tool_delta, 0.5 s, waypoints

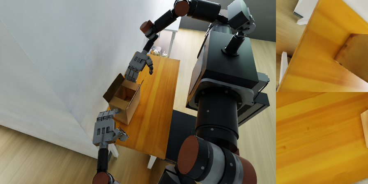R 49 766 747, 25 94 25, 89 -32 32, 138, tips -103 -35 149, -159 -195 131, -133 -216 127, -105 -237 123. L -104 772 304, 24 97 6, -60 10 80, 139, tips -104 36 147, -154 200 131, -125 218 128, -92 230 129. Camera 942, 0 79 61, 100 0 0

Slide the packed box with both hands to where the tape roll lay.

R481480491499499504504t500500500i500500500m501501500r501501501 L526489495499500496503t500501500i500500500m501498501r500500500
